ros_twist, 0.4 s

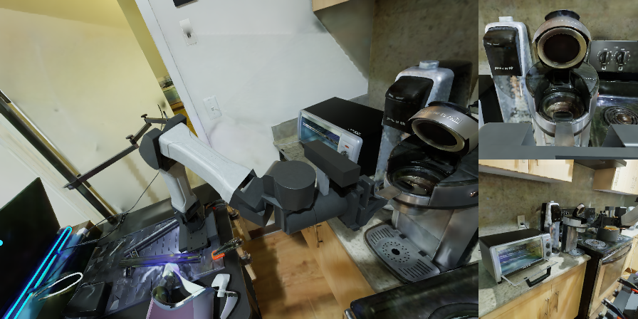R 434 -309 274, 100 3 -9, 3 -100 -1, 21. Camera 201 -521 602, 5 85 -53, 93 -24 -29

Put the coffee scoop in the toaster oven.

twist: {linear: {x: -0.036, y: 0.014, z: 0.070}, angular: {x: 0.07, y: 0.07, z: 0.02}}
gripper: {position: 0.000}
